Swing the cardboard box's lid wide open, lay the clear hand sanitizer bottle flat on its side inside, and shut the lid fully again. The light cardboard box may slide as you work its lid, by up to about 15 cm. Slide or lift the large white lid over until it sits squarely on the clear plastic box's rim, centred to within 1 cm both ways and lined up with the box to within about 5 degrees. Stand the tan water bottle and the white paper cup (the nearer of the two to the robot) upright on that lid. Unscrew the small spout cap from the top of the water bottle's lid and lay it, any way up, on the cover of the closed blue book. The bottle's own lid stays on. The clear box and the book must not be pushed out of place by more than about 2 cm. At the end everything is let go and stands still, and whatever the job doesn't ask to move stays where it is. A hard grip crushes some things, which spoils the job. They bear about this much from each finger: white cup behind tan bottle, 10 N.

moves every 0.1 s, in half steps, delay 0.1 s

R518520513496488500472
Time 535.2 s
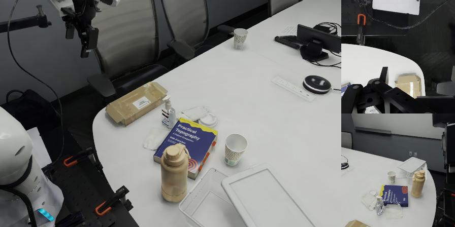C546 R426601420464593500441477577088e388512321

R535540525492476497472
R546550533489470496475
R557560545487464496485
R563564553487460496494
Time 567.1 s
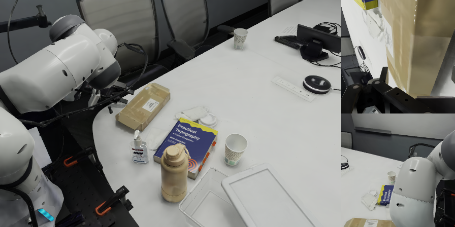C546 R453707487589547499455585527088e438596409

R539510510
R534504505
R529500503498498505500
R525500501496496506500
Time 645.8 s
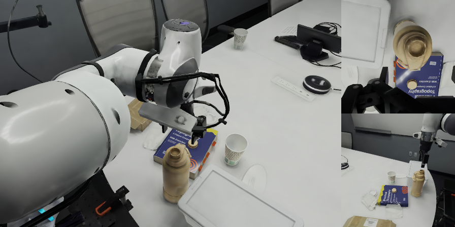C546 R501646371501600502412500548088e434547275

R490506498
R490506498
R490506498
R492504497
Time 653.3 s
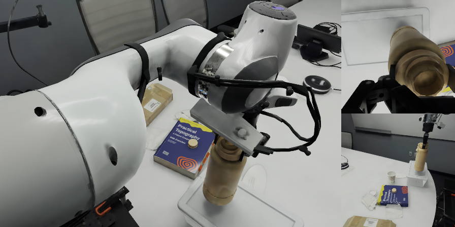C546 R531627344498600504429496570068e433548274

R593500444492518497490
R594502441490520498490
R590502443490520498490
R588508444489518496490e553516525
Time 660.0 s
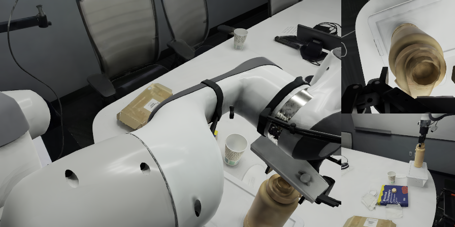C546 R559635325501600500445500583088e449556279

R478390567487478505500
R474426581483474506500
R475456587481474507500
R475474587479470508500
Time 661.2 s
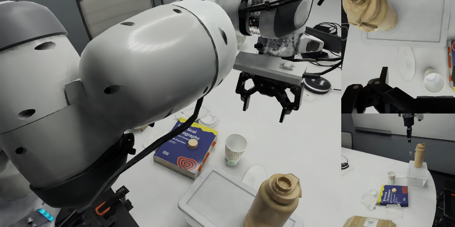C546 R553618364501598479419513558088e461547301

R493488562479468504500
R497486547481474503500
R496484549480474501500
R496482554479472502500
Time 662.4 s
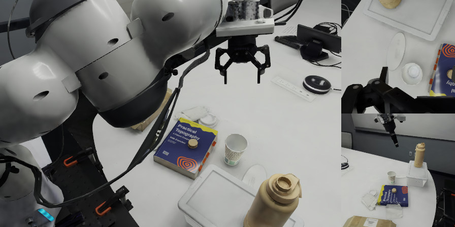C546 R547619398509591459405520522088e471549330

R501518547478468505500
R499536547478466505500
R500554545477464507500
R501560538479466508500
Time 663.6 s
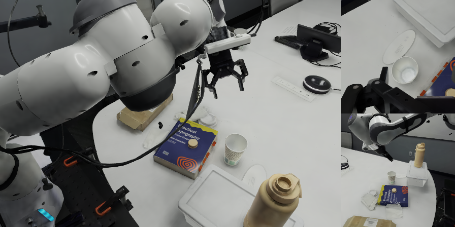C546 R546645413527577443404517477088e476561350

R501576511488472506500
R502578513486470507500
R505588513486468507500
R504572512488472508500
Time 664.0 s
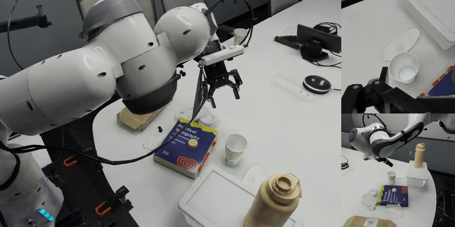C546 R546657415533573440407514465088e477566354

R502576513488472508500
R504580512486470507500
R505584513484468508500
R502572513487474509500
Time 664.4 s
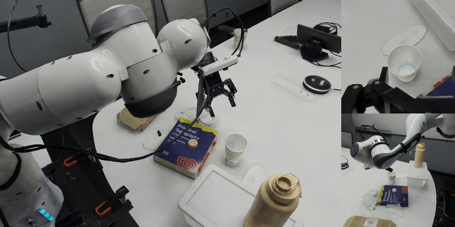C546 R546668417540569440412510454088e478571357

R502566513488476508500
R505556511490478507500
R510550511492480506500
R509546509493484508500
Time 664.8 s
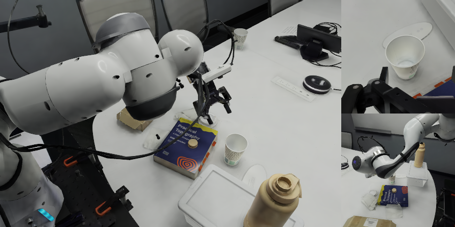C546 R545678418545566440417506444088e478576361

R509540509495486507500
R508534507495486507500
R508530507495488507500
R505528506496488509500
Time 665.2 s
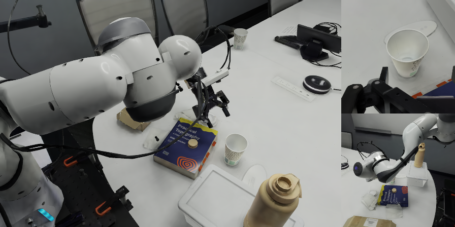C546 R545683419548564440420504440088e478579362

R506526508497488508500
R506526508497490508500
R507522505496490506500
R506518504498492505500
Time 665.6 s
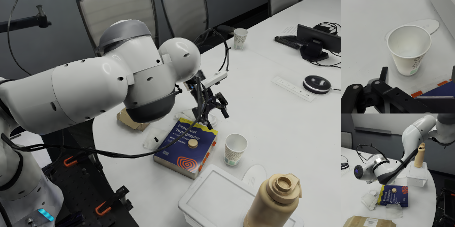C546 R545685420549563440422502438088e478581363

R506514504499494507500
R506510504499494507500
R506510504499494507500
R506510504499494507500
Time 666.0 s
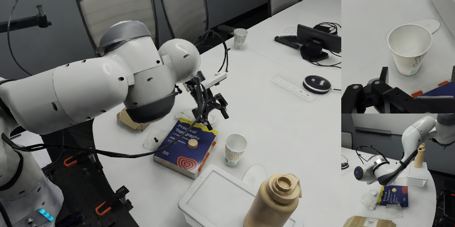C546 R545686420550563440422502437088e478581364

R505508502500496504500
R503506501
hold
hold
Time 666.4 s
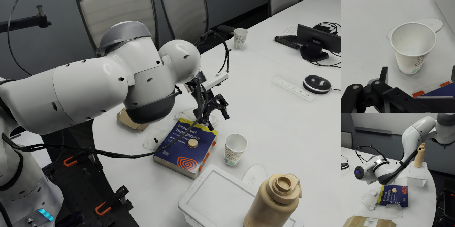C546 R546687420550564441424500435088e478582364

hold
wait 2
R504528491
R510556484
R510556484
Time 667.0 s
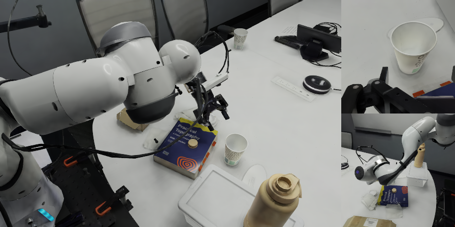C546 R547689420550564442424500435088e478583364

R513570482
R519576484
R517558489
R521560485
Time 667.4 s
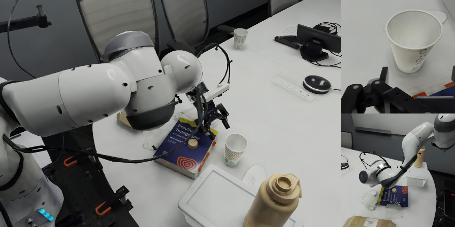C546 R548699416549564441424499435088e478588364

R528562479
R538550469
R543538460
R544524455
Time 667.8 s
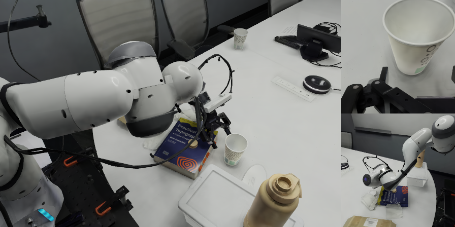C546 R552707412549564441424499435088e478593364

R545516452
R539508458e507496478
R532506466e506494481
R521502476
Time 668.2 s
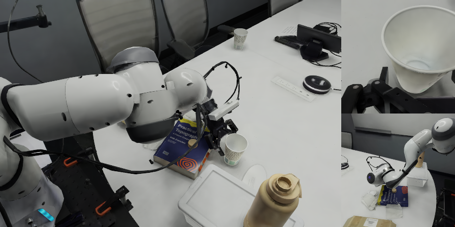C546 R558710406549564441423500436088e479595362

R512496483
R505494488
R504494491
R503494492501500502493
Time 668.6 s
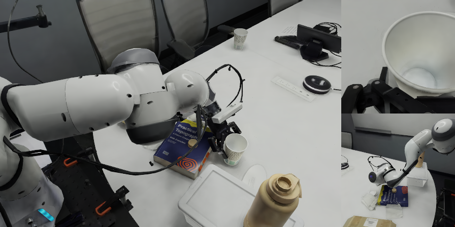C546 R560711404550563441424500436088e479596361

R501494493501500502493
R499496494501500502495
R498496492
R496496493
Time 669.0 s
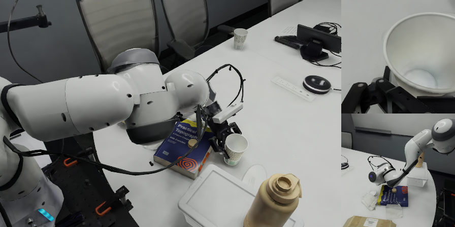C546 R561710403550563441424500436081e479596361

R497496495
R497496495
R495496496
R495496498
R493496499
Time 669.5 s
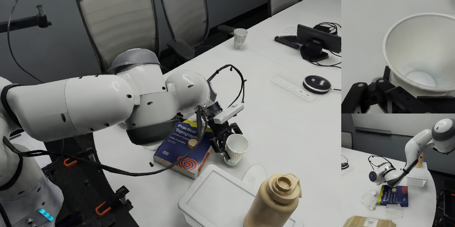C546 R561710403550564441424500436081e479595360

R494484501
R496472500
R497460499
R497452499
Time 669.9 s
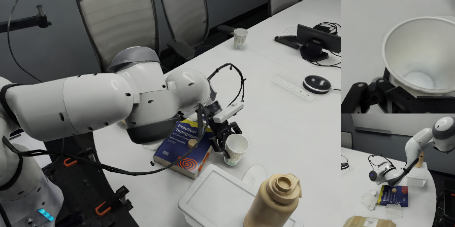C546 R561708403550564441424500435081e480593359

R497444499
R495440498
R494430496
R493422495
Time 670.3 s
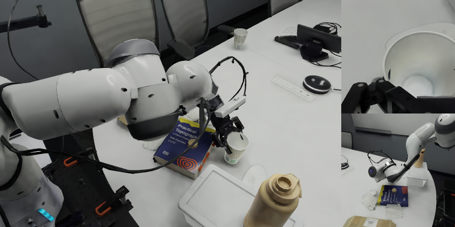C546 R562701403550565442424501435081e480587357

R492440493
R492460493
R492482493
R493494495
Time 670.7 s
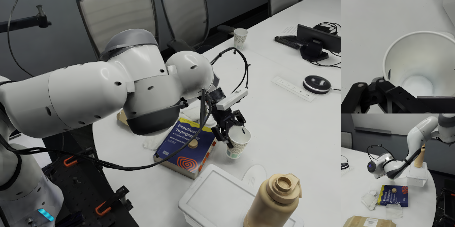C546 R562693403550565443424501435081e480582356

R494498496
R497496499
hold
hold
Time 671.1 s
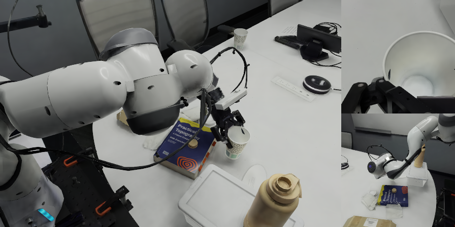C546 R561692402550564441424499435081e480581355

hold
R503504501
R503504501
R503504501
R503504501
R501506502
R501506502
R501506502
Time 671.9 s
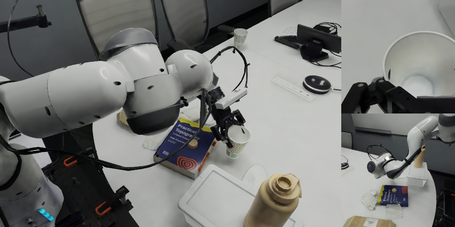C546 R561692402549564441424499435081e480581355

hold
hold
hold
hold
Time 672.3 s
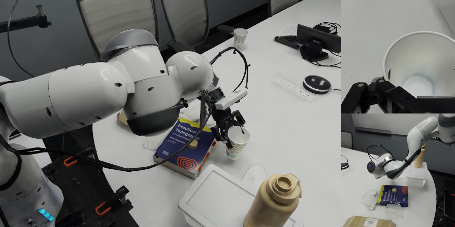C546 R561693402549564441423499436081e480582355

hold
R500458500
R500418500
R499382498
R497358490
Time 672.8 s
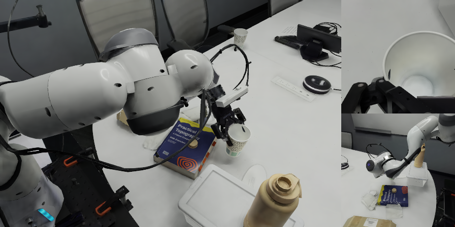C546 R561689404548565441423500437081e480580355

R480364461
R465380430
R449420405497494499500
R441452389496494500500
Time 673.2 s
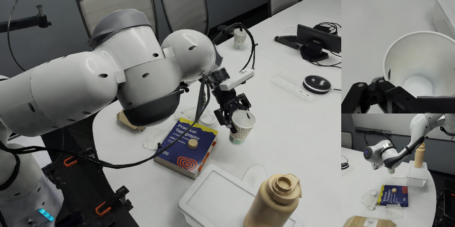C546 R561671402548565441422500437081e479569350

R442476395497496499500
R439490398
R438492404
R442488413502496495500
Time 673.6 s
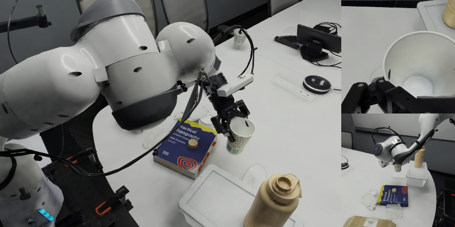C546 R555668388547565440423497437081e476559339

R441484411501496493500
R442482408501496493500
R447482413501496493500
R447484408503496492500
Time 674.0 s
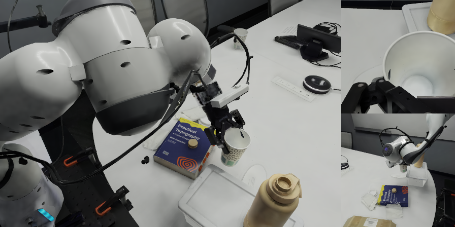C546 R549668378546565440423497437081e474553332

R446484406503496492500
R448484412503496492500
R449484409500496491500
R448484407500494491500
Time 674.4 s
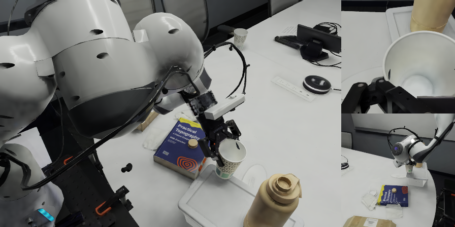C546 R542667364545566440422497437081e468546324

R450484415500494491500
R450500415503494492500
R450514415503496492500
R458530436501496493500
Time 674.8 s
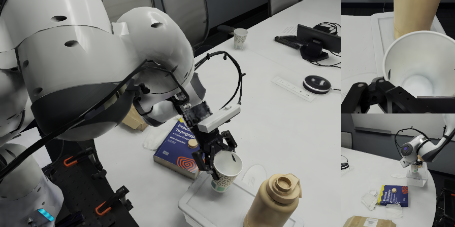C546 R537667353546566440422497437081e463541319

R469544457501496493500
R482548478501496493500
R489550492504496494500
R493554499504496494500
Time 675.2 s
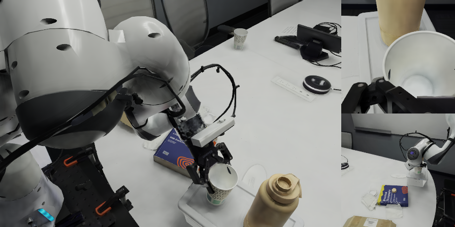C546 R533672346547564440423497437081e462540316

R494556501504498495500
R497542499503498496507
R499528498502500495507
R503516496502500495505
